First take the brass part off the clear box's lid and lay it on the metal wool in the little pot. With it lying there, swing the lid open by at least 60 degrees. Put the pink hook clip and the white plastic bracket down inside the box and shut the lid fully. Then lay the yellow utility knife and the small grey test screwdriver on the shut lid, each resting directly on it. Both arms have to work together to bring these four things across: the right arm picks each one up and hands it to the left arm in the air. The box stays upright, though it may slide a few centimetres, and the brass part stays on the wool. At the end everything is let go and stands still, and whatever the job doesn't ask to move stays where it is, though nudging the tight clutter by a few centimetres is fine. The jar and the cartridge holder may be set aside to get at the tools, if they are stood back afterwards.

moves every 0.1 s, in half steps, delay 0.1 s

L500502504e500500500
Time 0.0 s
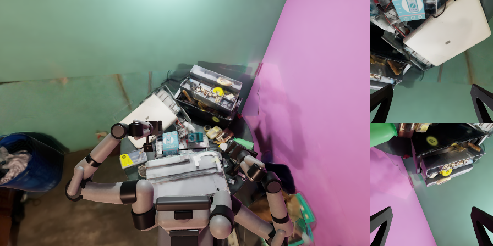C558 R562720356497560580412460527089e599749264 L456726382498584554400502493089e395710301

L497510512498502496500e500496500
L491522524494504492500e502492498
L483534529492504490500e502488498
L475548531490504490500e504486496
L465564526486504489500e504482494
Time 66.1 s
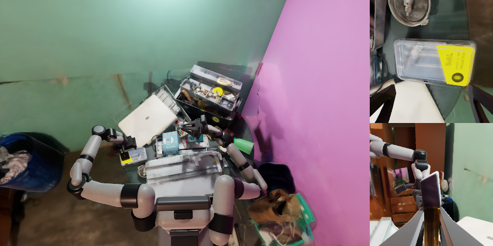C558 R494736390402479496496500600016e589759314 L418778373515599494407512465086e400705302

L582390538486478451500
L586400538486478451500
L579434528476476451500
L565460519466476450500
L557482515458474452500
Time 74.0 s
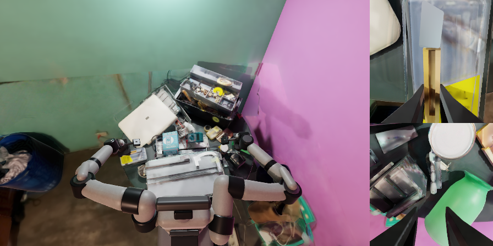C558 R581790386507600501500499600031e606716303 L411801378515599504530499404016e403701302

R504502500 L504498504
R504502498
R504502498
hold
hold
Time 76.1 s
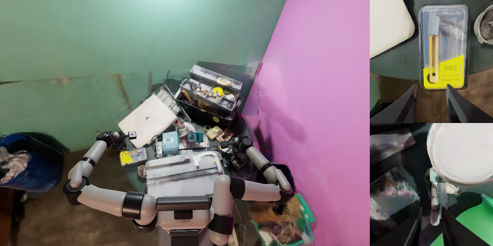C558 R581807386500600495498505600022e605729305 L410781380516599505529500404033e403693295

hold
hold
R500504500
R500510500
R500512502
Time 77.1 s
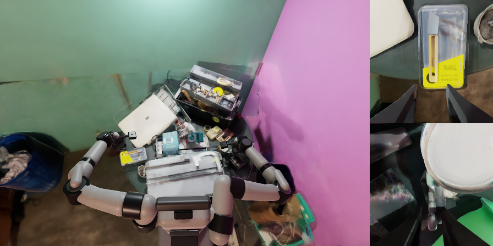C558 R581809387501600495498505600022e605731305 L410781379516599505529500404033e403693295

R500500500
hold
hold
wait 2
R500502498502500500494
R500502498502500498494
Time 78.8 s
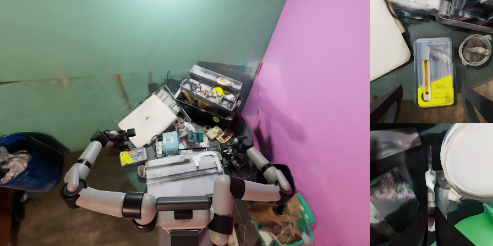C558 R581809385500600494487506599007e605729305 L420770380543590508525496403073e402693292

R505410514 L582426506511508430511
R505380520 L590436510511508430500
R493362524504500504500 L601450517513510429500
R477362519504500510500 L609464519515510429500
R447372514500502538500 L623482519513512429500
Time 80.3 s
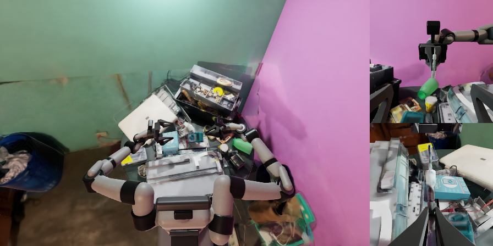C558 R525753390406533495495500600007e604729307 L484744389597478504504500400089e404722312

R370478506499504574500
R382482505498504546500e433616525
R392486503499502516500e441572529
R438478503
R478474501506498502500
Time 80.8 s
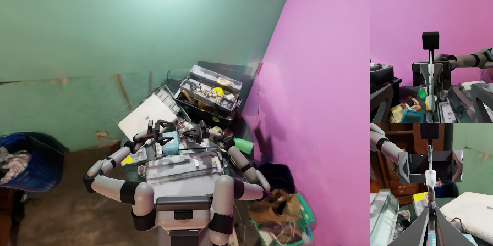C558 R495752390400493497497502600007e592757313 L484744389598479504504500400089e404722312

R500488506
R502492506
R502492506
R502494506
R502494504
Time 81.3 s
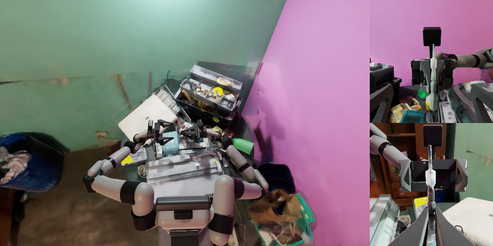C558 R493750389400492496496501600007e590757314 L484744389598479504505500400089e404722312

R502496504
hold
hold
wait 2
L524490501500500500494
L548480500502502502494
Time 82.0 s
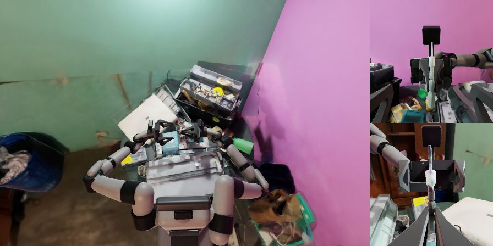C558 R493750390400493496496500600007e590757314 L484744389598479504505500400089e404722312

L566472497504504500489
L570476495502504498489
L542490496500502498489
L518496495500502498489
L504498496500502500489
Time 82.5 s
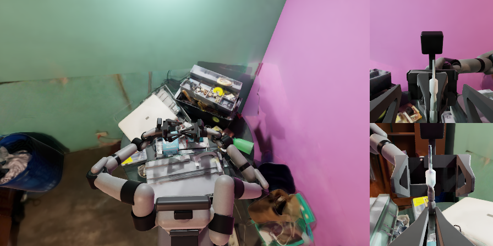C558 R493750390400493496496500600007e590757314 L496741390598479504505501400070e406722316

L502498496500502500489
L502498496500502500489
L502498496500500500489
L502498498500500500489
L502498498500500500489
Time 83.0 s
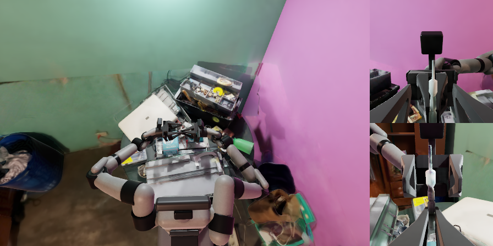C558 R493750390400493496496500600007e590757314 L496740390598479504504501400045e406722316

L500498500502500500489
L500500500500500500489
L500500500500500500489
L500500500500500500489
L500500500500500500489
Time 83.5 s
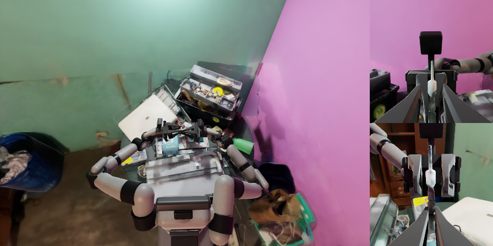C558 R493750390400493496496500600007e590757314 L497740389598479504504501400022e406722316

L500500500500500500489
L500500500500500500492
L500500500500500500494
L500500500500500500495
L500500500500500500495
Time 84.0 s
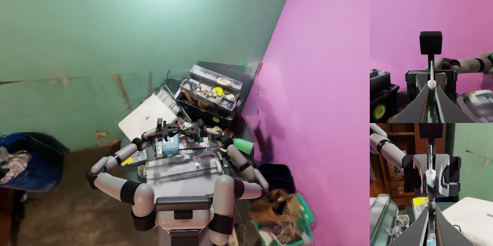C558 R494750390400493496496500600007e590757314 L497740389598479504504501400008e406722316

L500500500500500500495
R500500500500500500528 L500500500500500500504
R500500500500500500528
R500500500500500500518
hold
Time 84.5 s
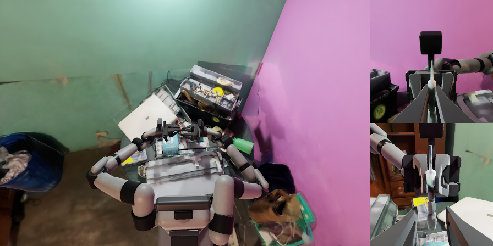C558 R494750390400493496496500600032e590757314 L497740389598479504504501400008e406722316

hold
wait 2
R540504502 L462506498
R580506504 L424514495
R602514505 L386522493495494526500
R598524498 L370528490490490552500
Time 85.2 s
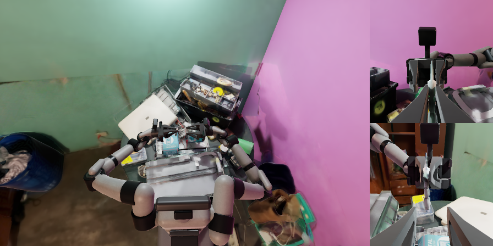C558 R504748391400493496496497600034e593755312 L488742388598483503503500400008e404719312

R556518496 L362518486491490566500
R518510497e503506488 L367508482493490566500
R496504492 L369516478491490568500
R494502492 L367520478489490568500
R494502494 L377528481489490566500
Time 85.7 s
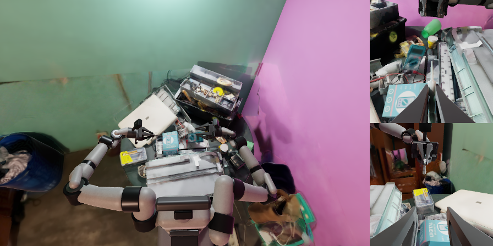C558 R514751392400494497497499600034e597753308 L455750384591540510513495401008e400699295

R496502494 L383540479489490566500
R498502494 L405564474489492564500
R498502496 L419578472489492562500
L439594471489492562500
L447602472489492562500
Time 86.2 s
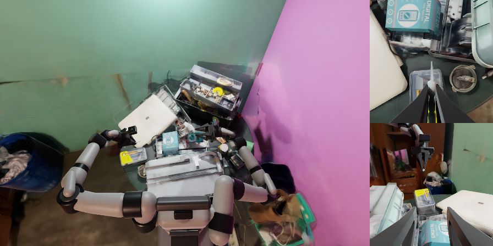C558 R514751391400494496496500600034e597753308 L428766377552585509524496403008e401692288

L463604478492494552500
L477604485494496540500
L492602494497500520500
L502608492
L502586494
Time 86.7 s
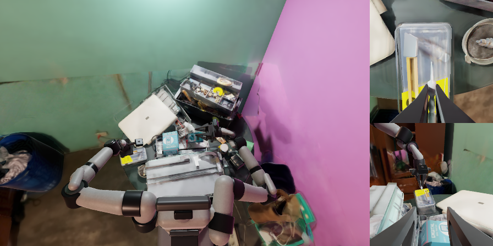C558 R514751391400494496496500600034e597753308 L420789373518598507529502404008e401696293

L502560494
L508528500
L506510502
L504502502
L502500504
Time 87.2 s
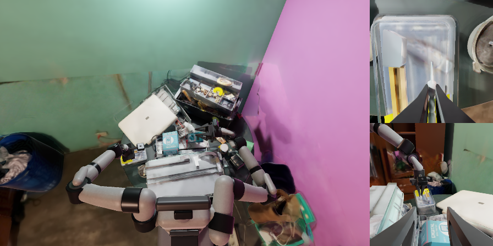C558 R514751391400494496496500600034e597753308 L420802372518598505529500404008e401701297

L502500504
hold
hold
hold
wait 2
L500500500500500500516
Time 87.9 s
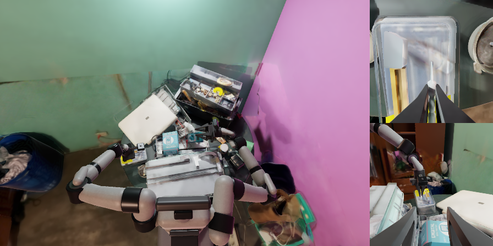C558 R514751391400494496496500600034e597753308 L420802372518598506529500404008e401701297

L500500500500500500516
L500500500500500500511
hold
hold
hold
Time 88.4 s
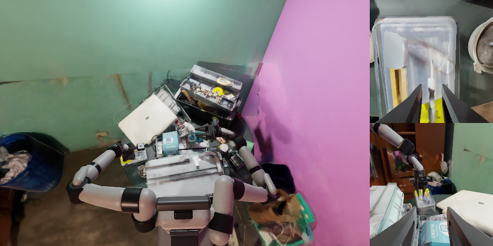C558 R514751391400494496496500600034e597753308 L420802372518598506529500404022e401701297

hold
L500480500
L500458498
L490426498
L476404499
L466394498
L470396497
L484438495
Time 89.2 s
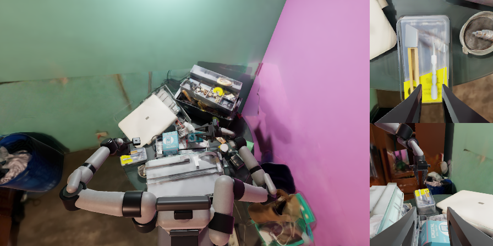C558 R514751391400494496496500600034e597753308 L416783372518598506528500404022e401694290

L496478496
L504502492
L506506490
L504506490
L502506492
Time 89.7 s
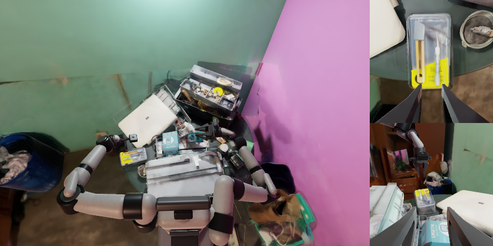C558 R514751391400494496496500600034e597753308 L414776373518598507529502404022e402691287

L500502496
hold
hold
hold
hold
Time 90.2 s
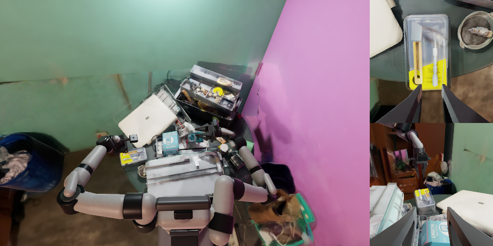C558 R514751391400494496496500600034e597753308 L415777373518598506528501404022e402691287

hold
hold
hold
hold
hold
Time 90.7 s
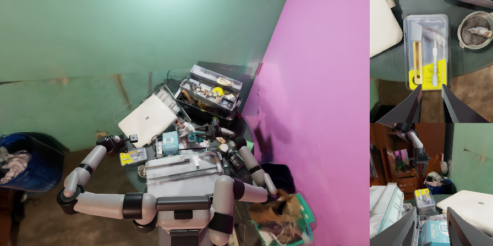C558 R514751391400494496496500600034e597753308 L415777372518598506529501404022e402691287

hold
hold
hold
hold
hold
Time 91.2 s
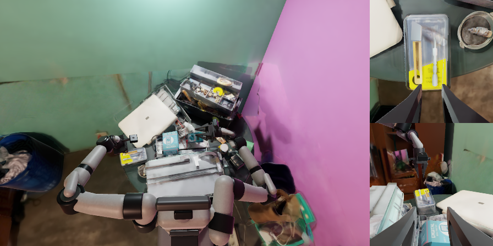C558 R514751391400494496496500600034e597753308 L415777372518598506529501404022e402691287

done
